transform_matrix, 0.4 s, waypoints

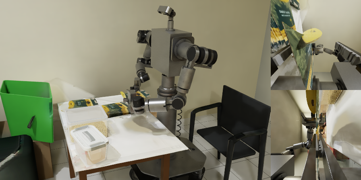R 231 -90 179, 43 90 -1, 0 0 -100, 2. L 332 12 199, -6 -100 -1, 1 -1 100, 78. Camera 905 1739 908, -32 -88 -34, -94 34 0
right matrix: 0.905 -0.004 0.426 0.231 -0.426 -0.004 0.905 -0.090 -0.002 -1.000 -0.005 0.179; gripper: 0.002
left matrix: 0.998 0.008 -0.063 0.332 -0.063 -0.011 -0.998 0.012 -0.009 1.000 -0.011 0.199; gripper: 0.078

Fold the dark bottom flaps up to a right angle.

right matrix: 0.906 -0.006 0.423 0.255 -0.423 -0.009 0.906 -0.090 -0.001 -1.000 -0.011 0.179; gripper: 0.000
left matrix: 1.000 0.009 -0.022 0.308 -0.022 -0.009 -1.000 0.015 -0.009 1.000 -0.008 0.198
